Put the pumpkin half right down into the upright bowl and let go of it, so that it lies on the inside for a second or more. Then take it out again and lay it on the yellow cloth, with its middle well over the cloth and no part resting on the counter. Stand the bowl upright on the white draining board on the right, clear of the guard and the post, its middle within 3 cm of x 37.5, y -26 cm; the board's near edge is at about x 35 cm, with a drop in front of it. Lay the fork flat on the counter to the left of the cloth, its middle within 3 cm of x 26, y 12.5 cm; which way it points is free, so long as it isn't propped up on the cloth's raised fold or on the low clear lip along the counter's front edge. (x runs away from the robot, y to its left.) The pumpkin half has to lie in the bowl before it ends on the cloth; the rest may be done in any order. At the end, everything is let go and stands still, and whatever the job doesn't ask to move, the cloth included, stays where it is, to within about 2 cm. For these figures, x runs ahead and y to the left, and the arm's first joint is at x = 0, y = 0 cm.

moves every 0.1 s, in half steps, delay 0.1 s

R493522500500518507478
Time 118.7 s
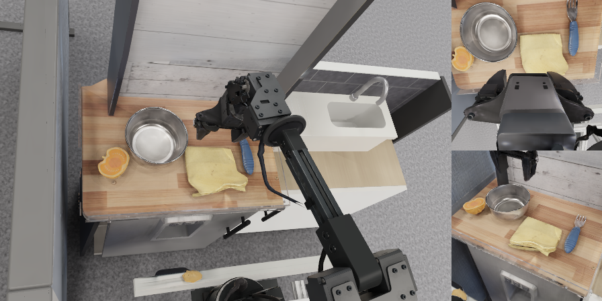C559 R544643324503600506400503494051

R483542499502536514478
R477558497503548520489
R475562496503556522500
R477562497503558522500
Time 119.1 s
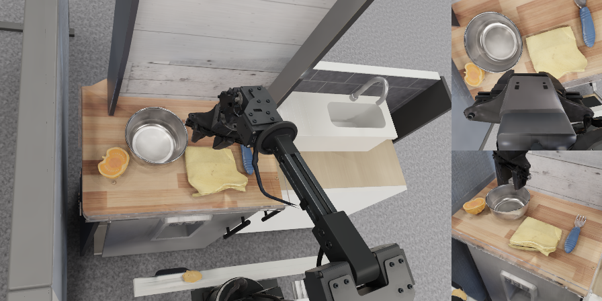C559 R541651324494599509403492522030

R478564499500558523500
R482560501500550520500
R486556502501544516500
R489542501500526510500
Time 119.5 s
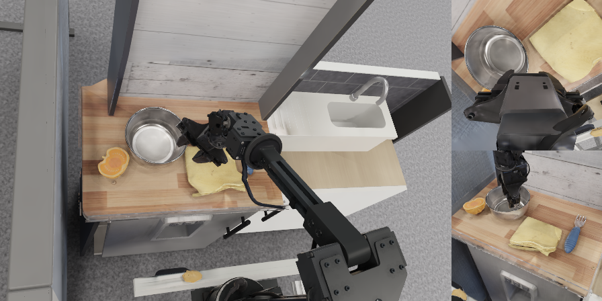C559 R537663325483597515422477559030

R490532500499508504500
R493514502
R496504499
R496500499
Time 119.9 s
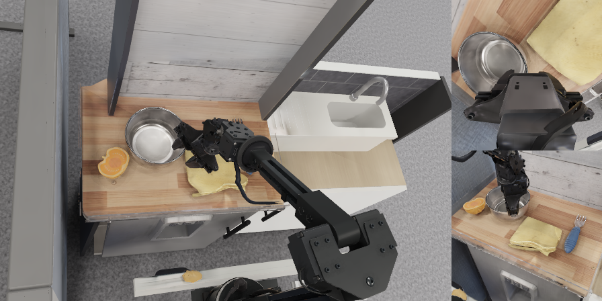C559 R536669326481597516428476565030

R496500499
R496500499
R496498499
R498500499
hold
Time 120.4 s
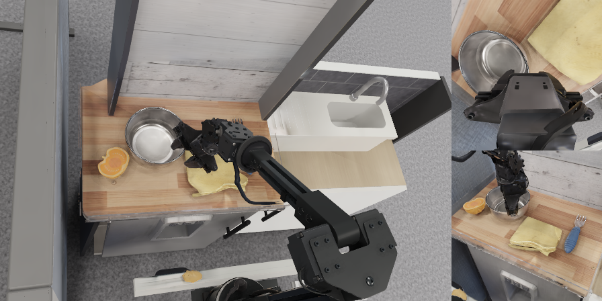C559 R536669325481597516428475565030

hold
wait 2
R494510501
R490522503
R490532503
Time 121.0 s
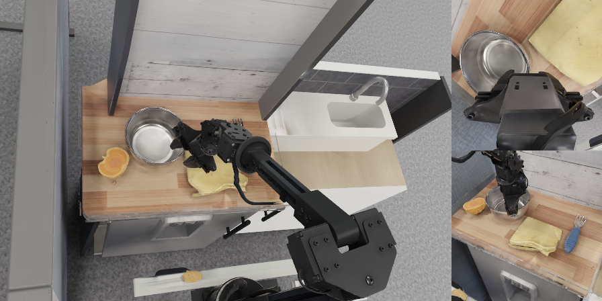C559 R535671326481597517428474565030

R492538504
R496532502
R497526500
R497514500498500499469
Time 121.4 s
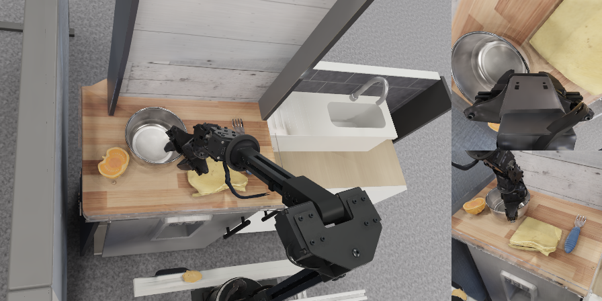C559 R534677327481597517429474565030

R498508499498500499469
R498502499500498500484
R500502500500498500495
R500502500500500500495
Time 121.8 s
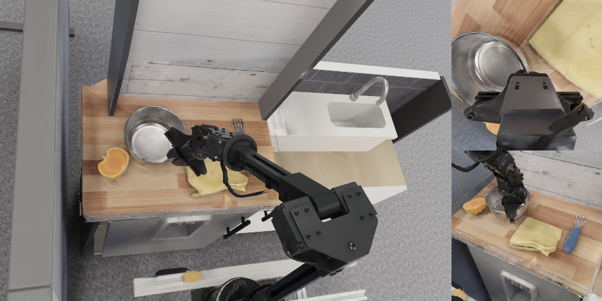C559 R533677327481597517429475566006

R500502500500498500495
hold
hold
hold
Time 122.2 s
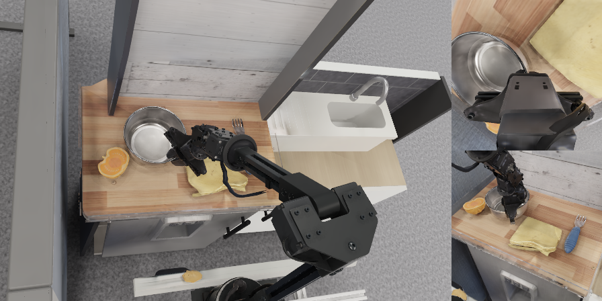C559 R533677327481597517428474565005

hold
R501478498
R501454498
R509420502
R515396504
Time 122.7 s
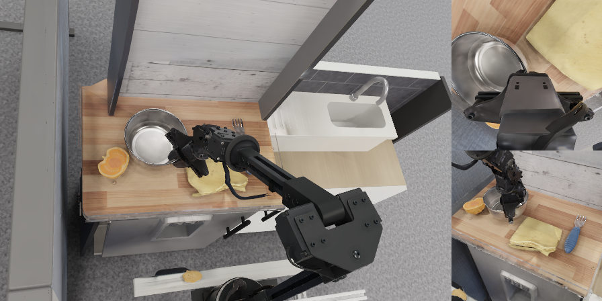C559 R534672324482598512427478565005

R551414506507502500495
R588446500507504500495
R612474493504506501495
R614486489502506501495
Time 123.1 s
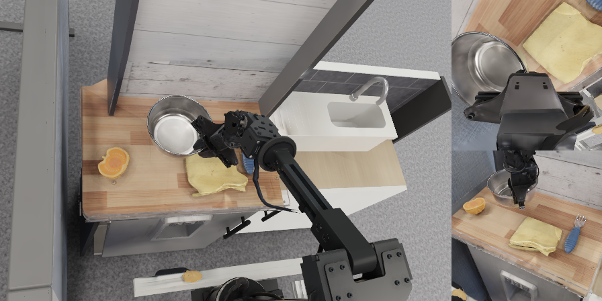C559 R547660325481597516426475562005

R614492487500506500495
R613492488502508501495
R612492485502508501495
R614492487502508501495
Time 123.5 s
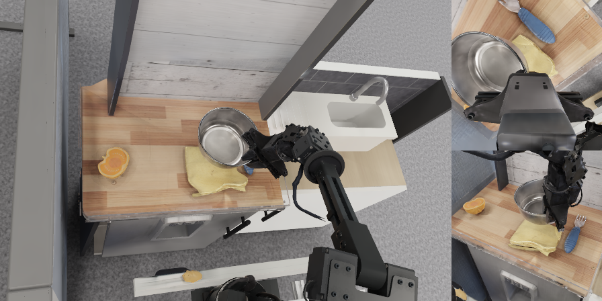C559 R567660322481597516426475563005

R615494495500508500495
R615496505500506500495
R612494518
R609494529
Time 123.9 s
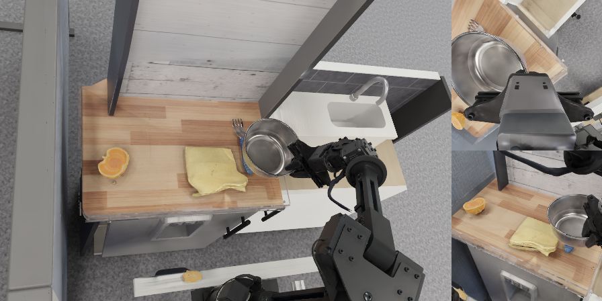C559 R589660322481597516427475563005

R601496550
R592498564
R577498577
R564498587
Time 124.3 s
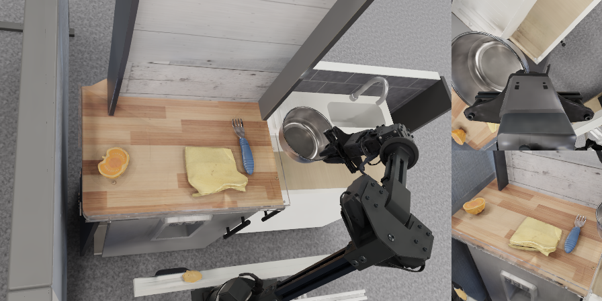C559 R610660335480596517428474564005

R556504591
R555512593
R536542568
R521566541
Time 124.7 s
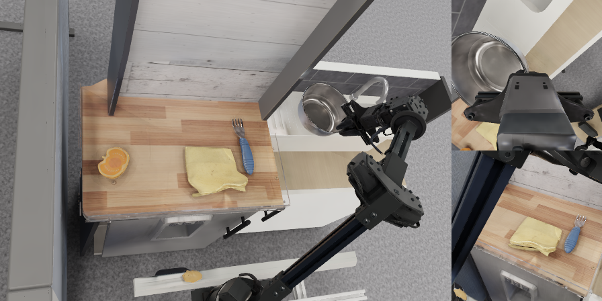C559 R620663350480596517429473565005

R509566517
R507554508
R503536502
R500524503
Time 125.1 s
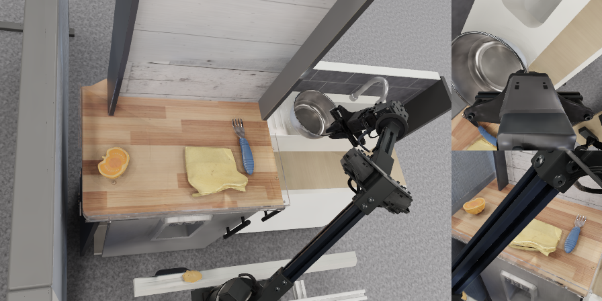C559 R622676354481597516429475565005

R500510503
hold
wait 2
R499502502500500500525
R500502500500500500525
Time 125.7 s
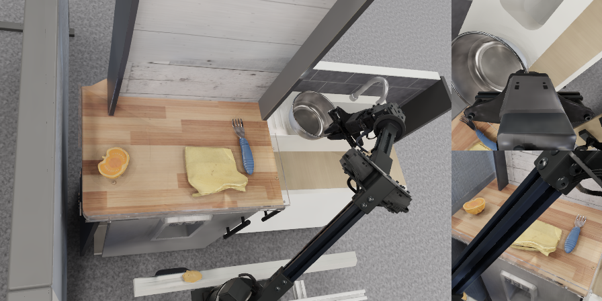C559 R622677354481597517429474565009

R498500499500500500517
R502496501
R503496500
R503494500
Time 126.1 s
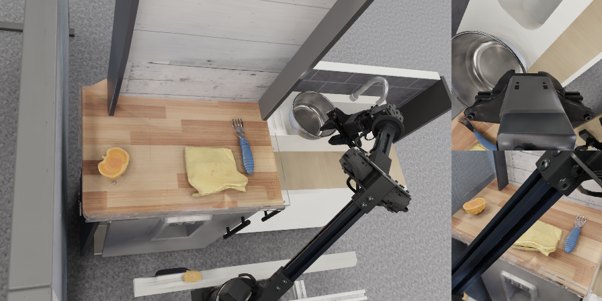C559 R622678354481597516429475565029

R503496500
R502476497
R509454492
R506424482500492497500
R500406474499484494500
R462432464499472489508
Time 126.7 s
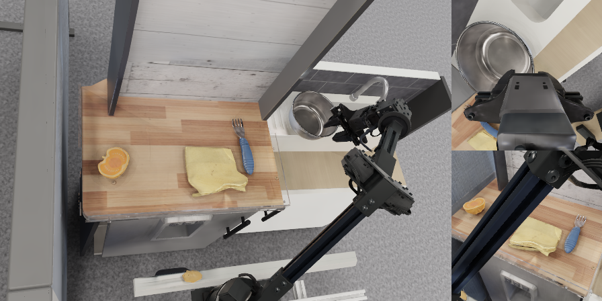C559 R621670353479597515426474562029

R426468455500464487508
R405490450497460488505
R396496455495454486500
R397492463497452485500
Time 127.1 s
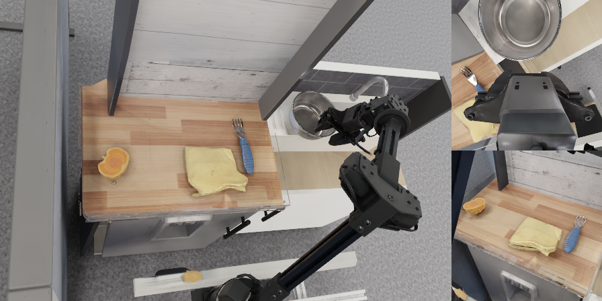C559 R607663344483598509410481540037

R396494468497454485500
R393496485495454486500
R392494500495452486500
R410518512498458486500
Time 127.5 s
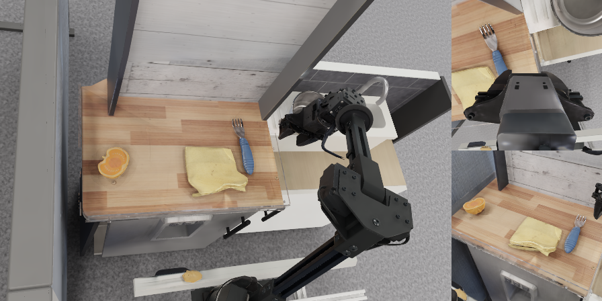C559 R586662339491600502401491509037

R428540515500464490500
R458552508496472492500
R483560499495478494500
R495550496496488495500
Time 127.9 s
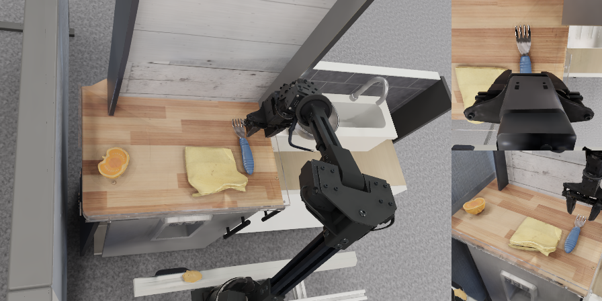C559 R573669342498600501401498485037

R501536496
R501518498
R501508496
R501504498
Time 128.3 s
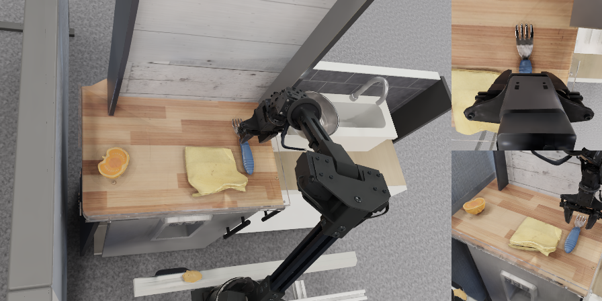C559 R573675342499600500402499482037

hold
hold
hold
hold
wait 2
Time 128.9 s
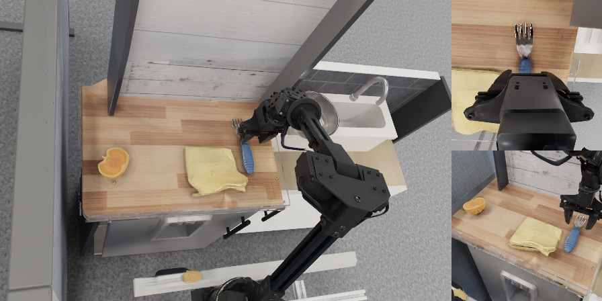C559 R573675342499600500402499482037

hold
R498508499
R496516499
R498522496
R498522496
R500522497
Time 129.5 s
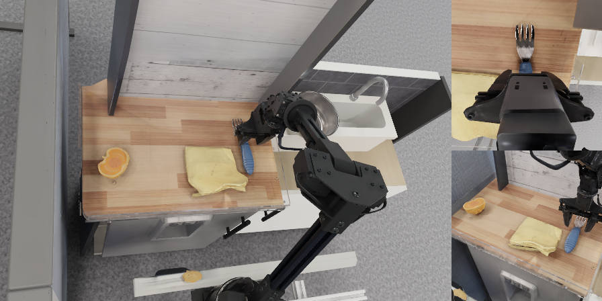C559 R573678342500600500402500481037

R500520500
R498522499
R498522499
R498514496
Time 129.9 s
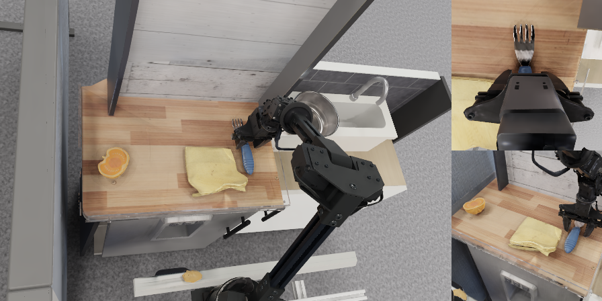C559 R573682342500600500402500481037

R498504496
R498500499499502502463
R498500499499502502463
R498500499499502502478
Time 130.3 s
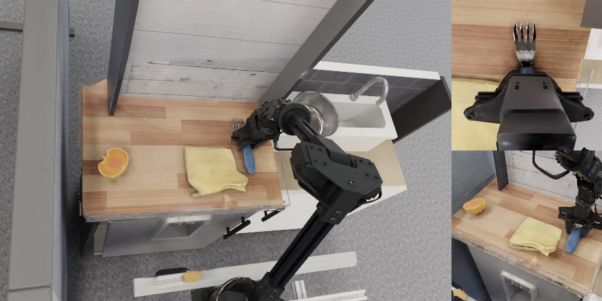C559 R573683342500600500402500481022

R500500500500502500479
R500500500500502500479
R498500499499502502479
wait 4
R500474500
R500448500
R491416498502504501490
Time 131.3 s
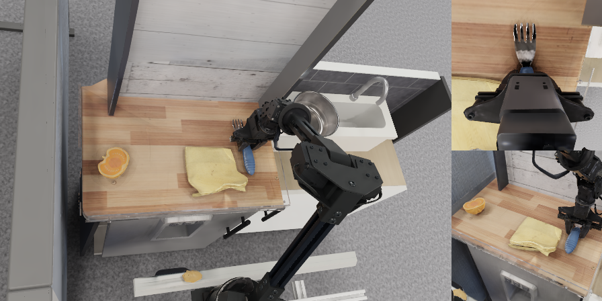C559 R573682341500600498402499482021

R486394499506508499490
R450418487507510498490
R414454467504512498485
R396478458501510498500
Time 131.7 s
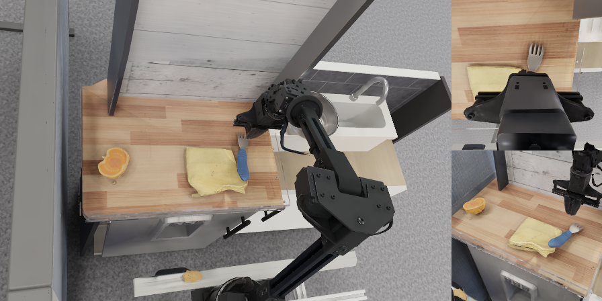C559 R566666339499600501400499492000

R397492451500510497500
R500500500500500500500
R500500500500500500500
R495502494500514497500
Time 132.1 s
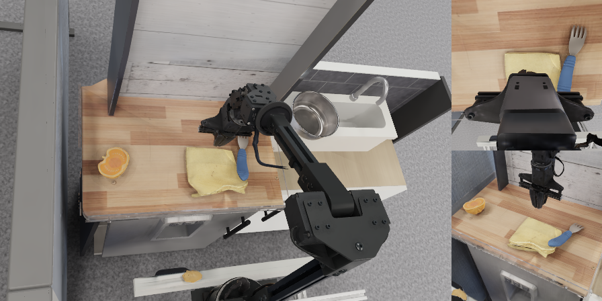C559 R553665333499600498400499497000

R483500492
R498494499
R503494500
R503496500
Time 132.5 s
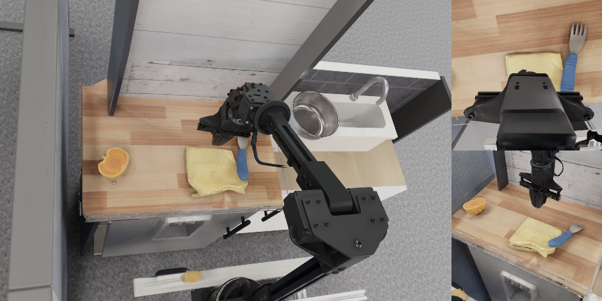C559 R551665333499600498400499500000

R527496501494502501537
R553496500487504500537
R578502497477510500526
R590504498470512500507
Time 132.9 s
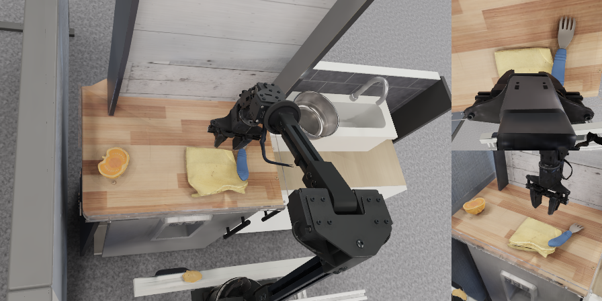C559 R559665332499599490400499503036

R568526494472510501500
R540544491479508501500
R517544485486502499500
R506532489493500500500
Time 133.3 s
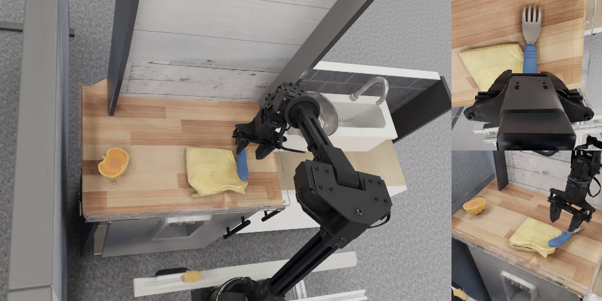C559 R569671331497597475400500510036

R502516497
R501508498
R501504498
R503504500
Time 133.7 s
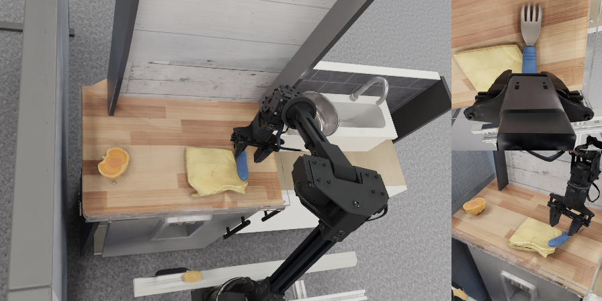C559 R569672331497596474400500509036

R502504501
R503504500
R501504498
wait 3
R502512497
R505522491500504500500
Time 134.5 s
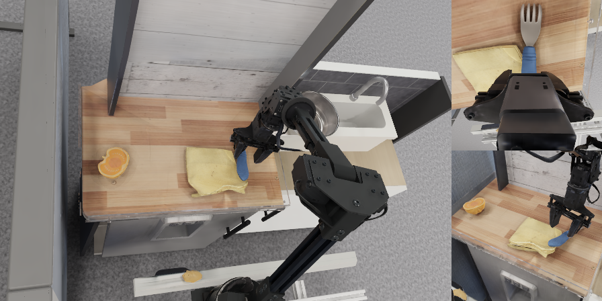C559 R569673331497597474400500509036

R503528490
R500528490
R498524493
R499522494
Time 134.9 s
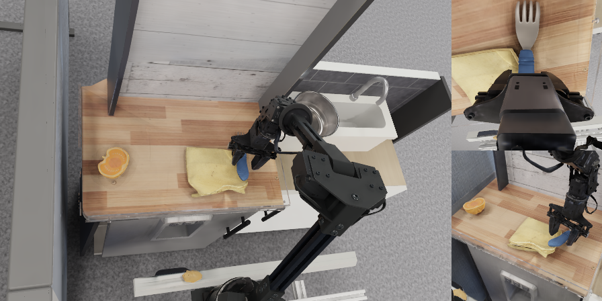C559 R570678329498597474400500510036

R500512497
R500504497
R498500499500502500463
R498502499500502500463
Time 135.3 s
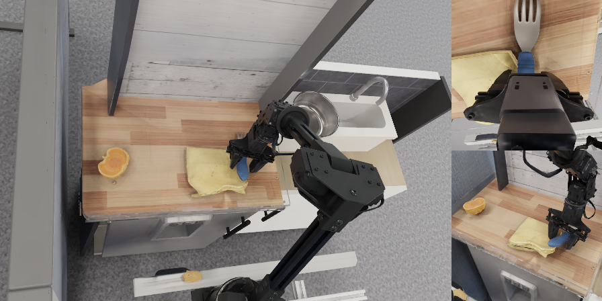C559 R570680328498596474400500510024

R500500500500502500477
R500500500500502500477
R500500500500500500477
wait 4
R498476499
R500452500
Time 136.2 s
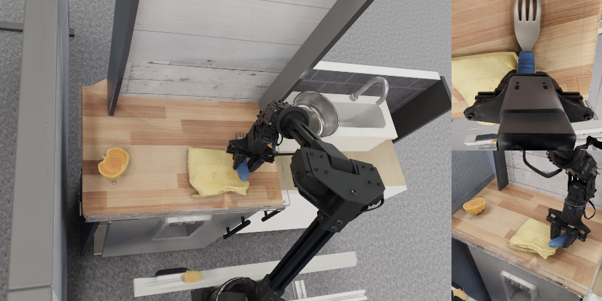C559 R570680328498596474400500510024

R494420501504492501490
R486402499509484502490
R450426492514474501490
R418458482516466502490
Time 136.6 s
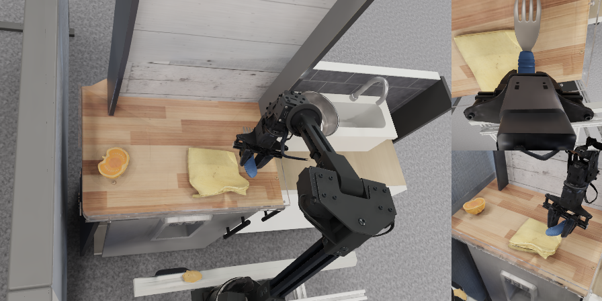C559 R567665327498597477400499504024

R398482475515460504490
R398496472513460503490
R397496473515460504490
R395498472515460504490
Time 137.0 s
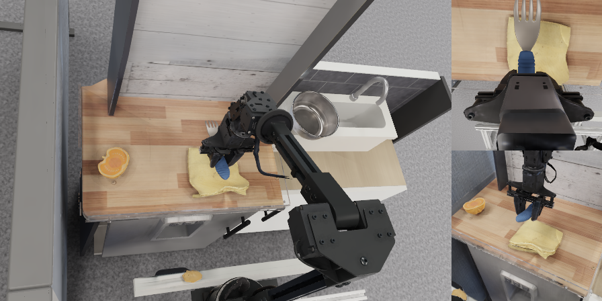C559 R550664321502598483402499478024

R398508472515460504490
R400520473515462504490
R431548482510468503490
R461572488509472502490
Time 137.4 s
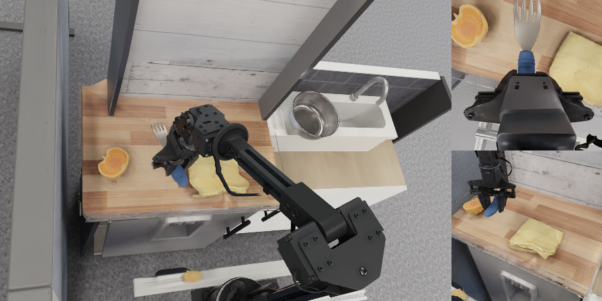C559 R530667317502600495411500454024

R486574492503482500490
R496562495498490499490
R498544499
R498532499
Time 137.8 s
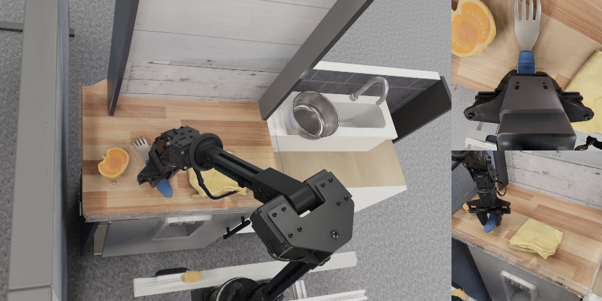C559 R528682316503600497416501446023

R497516500
R497504500
R496498502
R496498499
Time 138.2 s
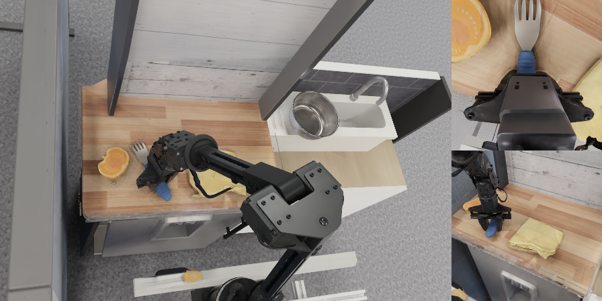C559 R528684316503600497416501446023

R496498499
R496500502
R496498502
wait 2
R497500500502500501515
R498500499502500501515
